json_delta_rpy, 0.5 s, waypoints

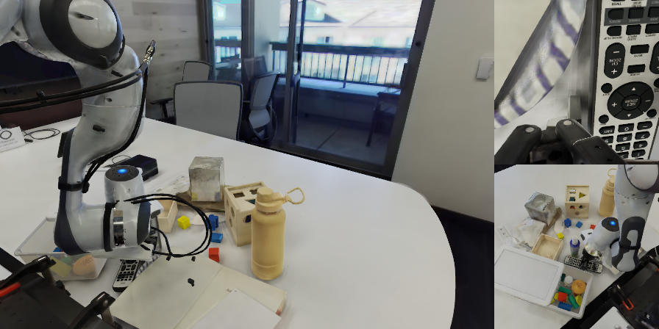R 422 89 19, 13 27 -95, -56 82 16, 60. Camera 7 -536 648, 78 45 -44, 50 -87 -1

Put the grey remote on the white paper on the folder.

{"arm": {"position": {"x": -0.4, "y": 0.1, "z": -0.6}, "grip": 0.18}}
